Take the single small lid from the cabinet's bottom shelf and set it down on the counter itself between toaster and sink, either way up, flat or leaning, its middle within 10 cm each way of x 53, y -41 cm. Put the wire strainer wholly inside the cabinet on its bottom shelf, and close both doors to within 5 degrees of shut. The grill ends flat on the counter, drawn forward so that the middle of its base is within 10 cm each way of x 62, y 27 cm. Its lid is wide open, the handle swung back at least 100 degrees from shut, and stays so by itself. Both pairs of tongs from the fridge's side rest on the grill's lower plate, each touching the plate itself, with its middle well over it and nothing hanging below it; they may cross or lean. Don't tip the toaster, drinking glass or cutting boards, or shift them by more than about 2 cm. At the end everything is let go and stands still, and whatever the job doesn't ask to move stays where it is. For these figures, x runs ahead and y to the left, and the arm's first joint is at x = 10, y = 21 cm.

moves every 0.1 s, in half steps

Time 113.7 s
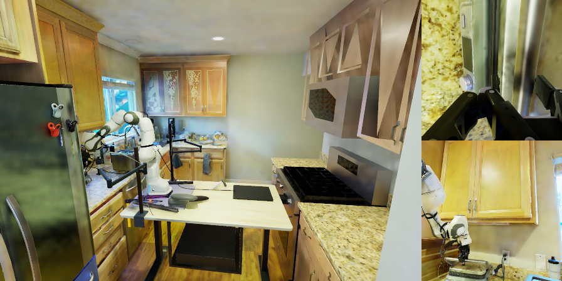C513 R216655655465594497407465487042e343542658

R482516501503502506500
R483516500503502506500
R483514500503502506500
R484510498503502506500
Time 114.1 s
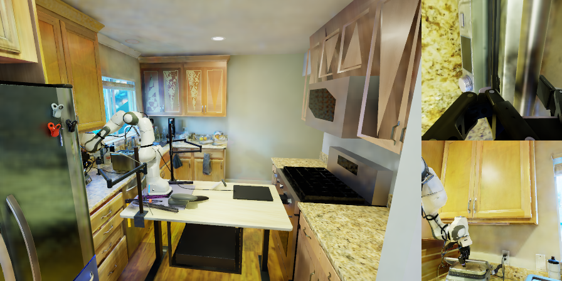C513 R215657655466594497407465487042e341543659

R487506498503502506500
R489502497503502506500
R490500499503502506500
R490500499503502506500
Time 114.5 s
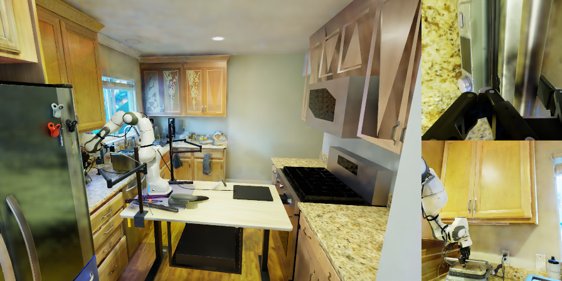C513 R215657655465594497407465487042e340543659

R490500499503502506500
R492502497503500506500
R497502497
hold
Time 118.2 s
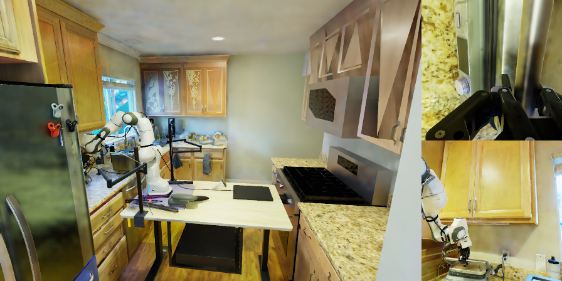C513 R214658655463593497408463487020e340543659

R578452496
R593446498
R600450499506502500490
R609452499507502499490e614460444
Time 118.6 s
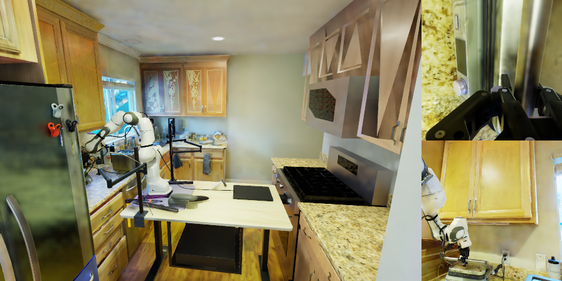C513 R215657654463593495408462488020e342542658

R622452498507502499490e625458439
R632452500509504497490e632456434
R644452498509504497490e642454430
R634458500510504496490
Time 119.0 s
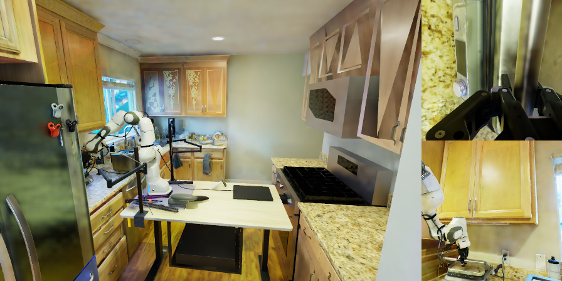C513 R218657654462592494408462490020e344542657

R639458501510502496490e636460433
R636460501510502496490e632460434
R633462501511502497490e629462437
R646462500511504494490e639460430
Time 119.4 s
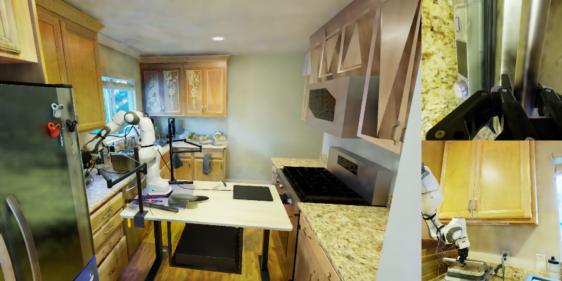C513 R219657654462592494408462490020e344541657

R639464501511502494490
R629468502513500493490e623468440
R640468502511502492490e631468436
R644468501513500490490e635468435
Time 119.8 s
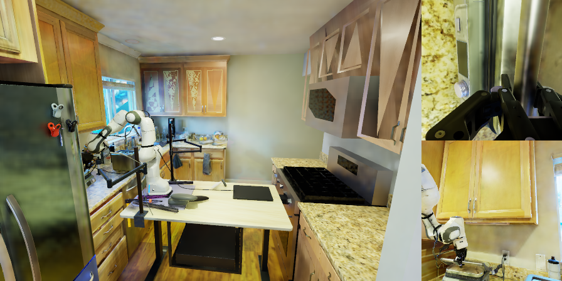C513 R223657653462592494408462492020e348540655

R643470502513500490490e631470436
R637474502513500490490e628470439
R651474503513500487490e635470435
R648478502513500487490e632470437
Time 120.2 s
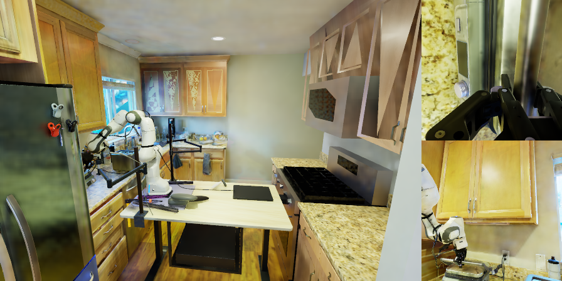C513 R224657653462592494408462492020e348540655

R646480502513500487490e629470437
R643484502513500487490e623472440
R643486502513500487490e619472441
R651488503513500487490e628472439
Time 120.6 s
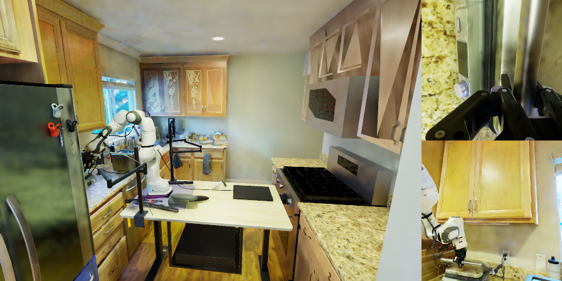C513 R225657653462592494408462493020e349539654

R648490502513500487490e623472440
R644494504513500487490e618474443
R643498502513500487490e614474444
R654498503513500485490e622474441
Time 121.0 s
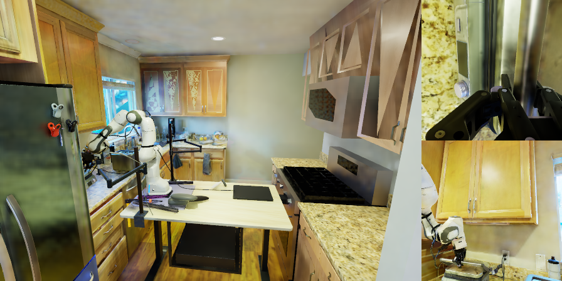C513 R225657653462592494408462493020e350539654

R653502501513500485490e618474443
R650504501513500485490e614476444
R648508502513500485490e611476447
R641510504513498485490
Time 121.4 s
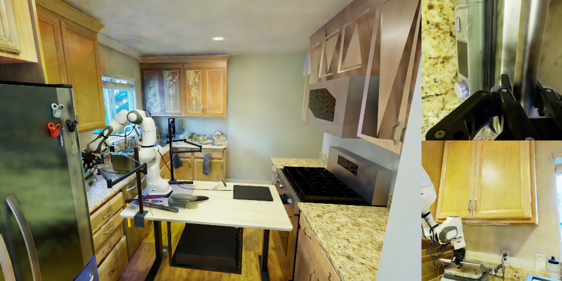C513 R228657653462592495408462494020e351539653

R646512502511498483490e605478450
R644514504511498483490e602480450
R640518502511498483490e597480453
R640520502511498483490e592480454
R653522501511498480490e602480450
R651524503511498480490e598480451
R650528501511498480490e595480454
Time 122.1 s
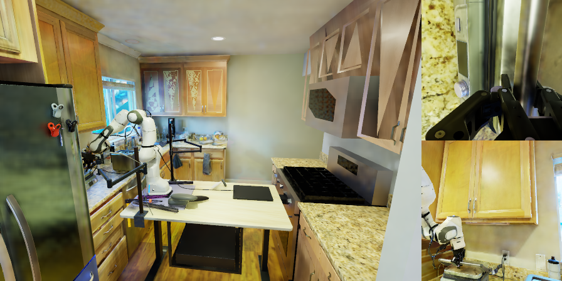C513 R228657653462592495408462494020e352539653

R648530502511498480490e592482454
R644534501511498480490e587482457
R643536502511498480490e582482458
R637540502511498480490
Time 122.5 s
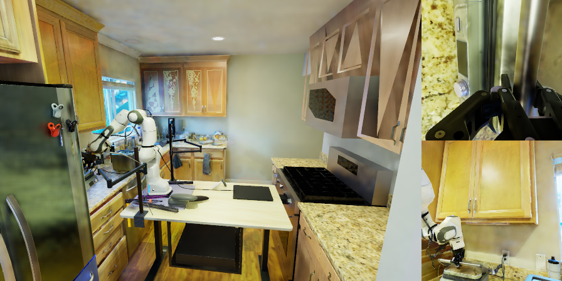C513 R229656653462592495408461494020e353538652

R636544501511498480490e571486464
R634546502511498480490e568486467
R643548500509498477490
R639550501509498477490e567486465
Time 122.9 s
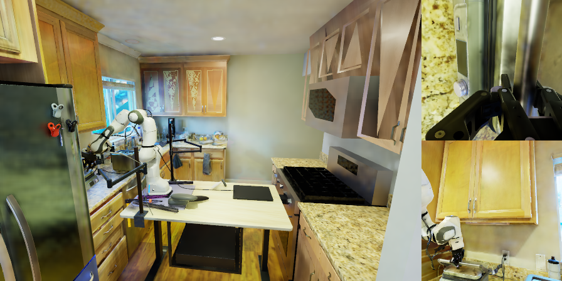C513 R230656653461592496408461494020e354538652

R639550501509498477490
R637550500510498476490e565488467
R637550500510498476490
R636552501510498476490e564488468
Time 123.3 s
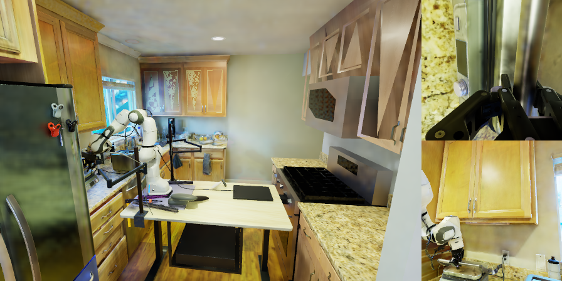C513 R231656653461592496408461494020e354538652

R636550501510498476490
R633552501510496476490e562488469
R633552501510498476490
R643548500509498475490
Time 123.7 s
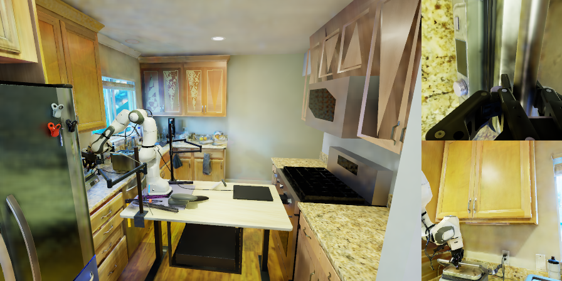C513 R231656653461592496408461494020e355538651

R643550500509498475490e570488465
R643548500509498475490
R637550500509498475490e565488467
R637550500509496475490
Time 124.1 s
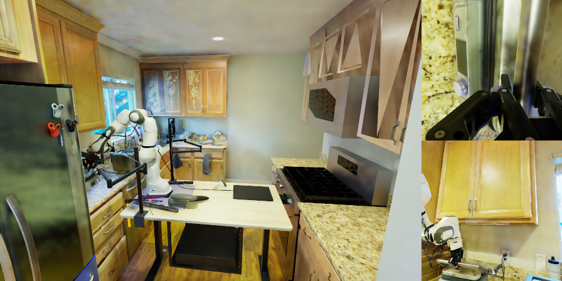C513 R233656653461592497408461494020e356537651

R647546498507498473490
R639546498507498473490
R649544497506498472490e578490462
R647544498506498472490
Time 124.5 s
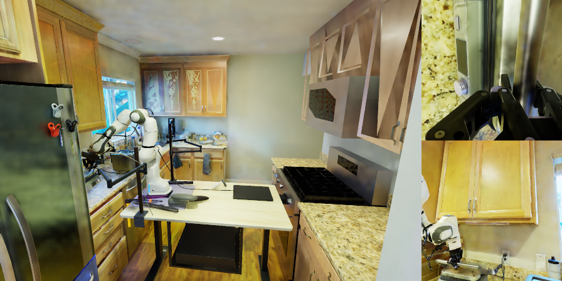C513 R235656653461592498408461495020e358537650

R643546497506496472490e575490465
R643546497506496472490
R636546498507496473490e570492468
R636546498507496473490
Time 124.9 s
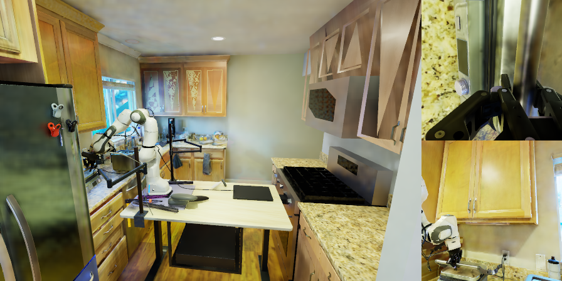C513 R237656653462592498408462495020e359537649

R644542498506496472490
R636544498504496473490
R643542497506496472490
R639542498504496473490e574494467
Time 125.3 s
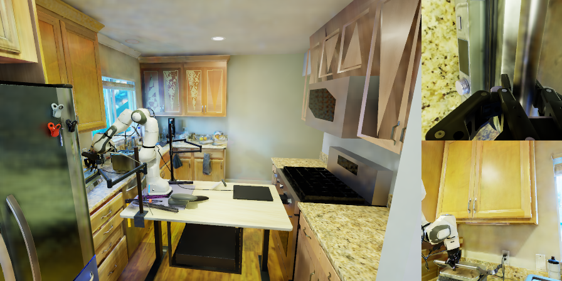C513 R239656652463593498407463496020e361536648

R639542498504496473490
R649540497506496472490e585494464
R649540497506496472490
R641540498506496472490
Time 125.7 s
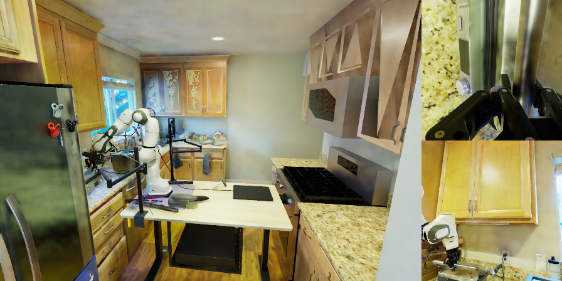C513 R241656652464593498407464496020e363536647

R647538498506496472490e587496465
R647538498506496472490
R640538500506496475490e581496468
R639538498506496475490
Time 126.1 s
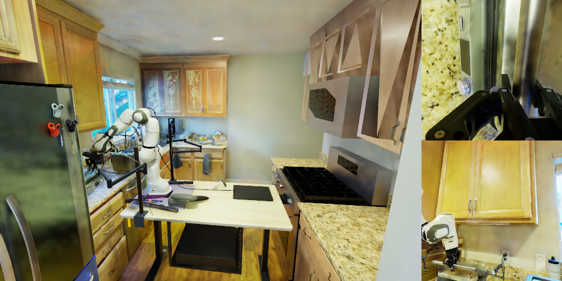C513 R242656652465594498407465496020e364536647

R650536498506496472490e592498462
R650536498506496472490
R647536498506496472490e589498465
R647536498506496472490
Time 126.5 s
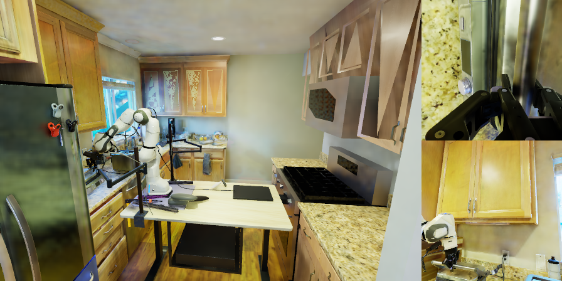C513 R244656652466594498406465497020e365536646

R639536498506494475490
R650534498504496473490e594500464
R650534498506496472490
R647534498504496473490e589500465
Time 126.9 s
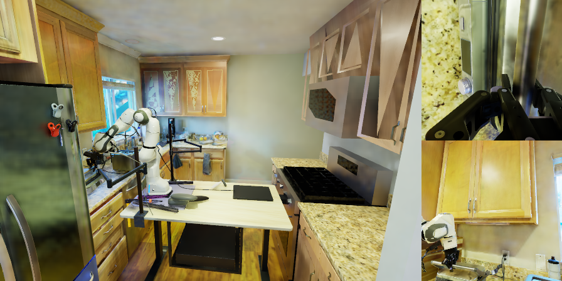C513 R245656652466594498406466497020e366536646

R644534498504496473490
R641534498506496475490e587500468
R641534498506496475490
R647532498506496475490
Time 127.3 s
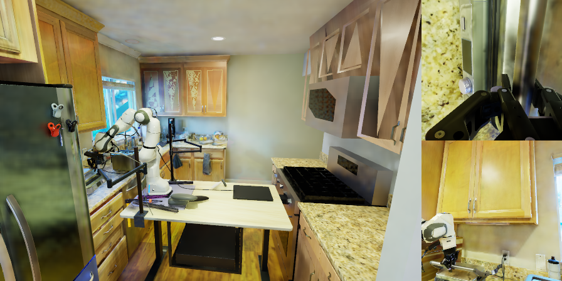C513 R247656652467594498406467497020e368536645

R643532497506496475490e591502467
R641532498506496475490
R649530497504496473490e596504467
R647530498504496473490
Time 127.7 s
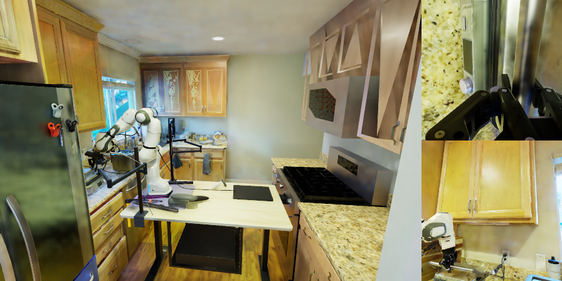C513 R249655652468595498405468497020e370536644

R651528497504496473490e603506465
R651528497504496473490
R646530497504494473490e596506467
R646528497504494473490e596506467
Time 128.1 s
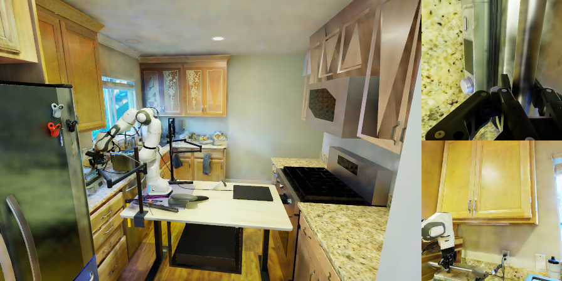C513 R251655652469595498405469497020e371536644

R651526497504496473490
R644528498504494473490e598508468
R644526498506494475490e598508468
R644526498506494475490e598508468
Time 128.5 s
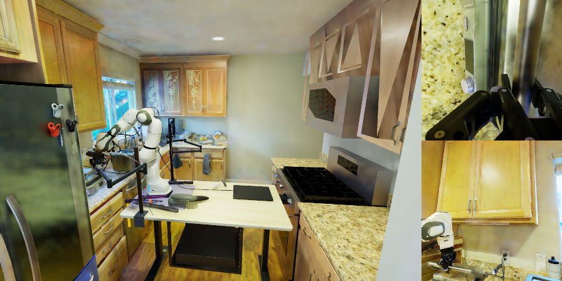C513 R252655652469595498405469498020e373536643

R654524497504496473490e611512464
R654520497504494473490e613512470
R653524495504494473490e610510478
R641524498506494475490
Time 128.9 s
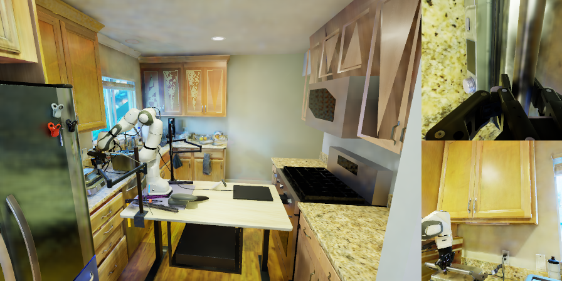C513 R257655651472596498404472498020e376536641

R634522500506496477490
R634520500504496476490e596516472
R647518498504496476490
R644518498504496476490e612520468
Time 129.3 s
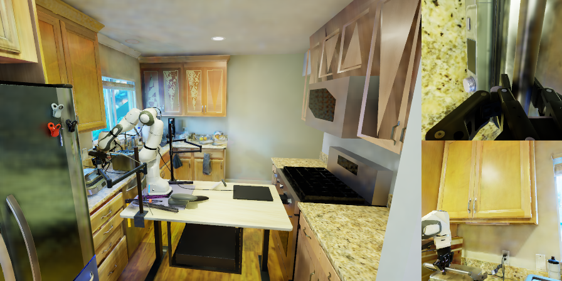C513 R259655651472596498404472497020e378536641

R644518498504496476490e611520470
R648514500504498476490e619524467
R647514498504498476490e619524467
R647516498504498476490e619524467
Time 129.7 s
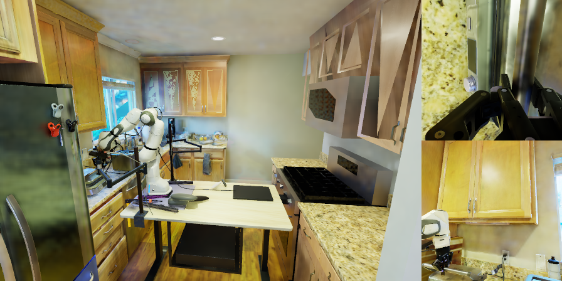C513 R260655651473596498404473497021e380536640

R643516500503498477490e613524470
R641516498503498477490e613524467
R653512498503498477490e630528464
R653512498503498477490e630528464
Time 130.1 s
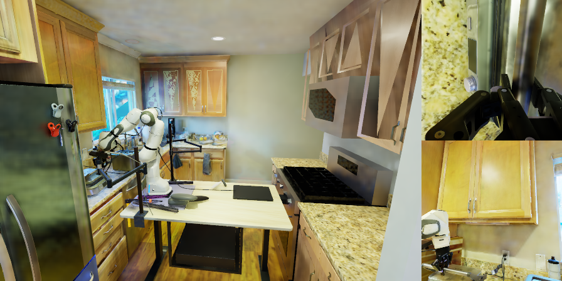C513 R261655651473596499404473498021e380536640

R650512498503498477490e628528464
R653508498503496477490e630528470
R651512497503496477490e626526483
R650512498503496477490e625526484
